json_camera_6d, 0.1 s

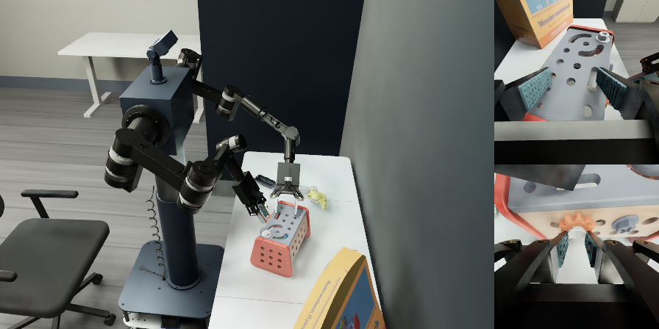R 72 218 1583, 48 80 37, -42 58 -70, 26. L 155 193 1537, -10 95 -31, -99 -7 10, 68. Camera 1198, 0 -83 -56
{"right": {"position": [0.072, 0.218, 1.583], "rotation": [0.770, -0.176, -0.613, -0.422, 0.580, -0.697], "gripper": 0.026}, "left": {"position": [0.155, 0.193, 1.537], "rotation": [-0.075, -0.316, -0.946, -0.993, -0.067, 0.101], "gripper": 0.068}}

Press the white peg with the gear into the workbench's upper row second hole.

{"right": {"position": [0.074, 0.219, 1.582], "rotation": [0.767, -0.181, -0.616, -0.424, 0.578, -0.697], "gripper": 0.012}, "left": {"position": [0.156, 0.195, 1.538], "rotation": [-0.062, -0.306, -0.950, -0.994, -0.068, 0.086], "gripper": 0.068}}
